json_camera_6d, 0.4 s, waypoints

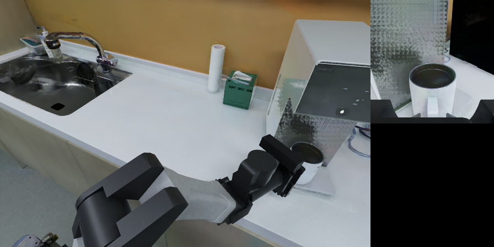R 286 136 575, 85 -26 46, 52 55 -65, 40. Camera 544, 0 -76 -65
{"arm": {"position": [0.286, 0.136, 0.575], "rotation": [0.085, -0.793, -0.603, 0.524, 0.550, -0.650], "gripper": 0.040}}

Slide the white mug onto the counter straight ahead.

{"arm": {"position": [0.285, 0.135, 0.576], "rotation": [0.090, -0.791, -0.605, 0.525, 0.554, -0.646], "gripper": 0.000}}
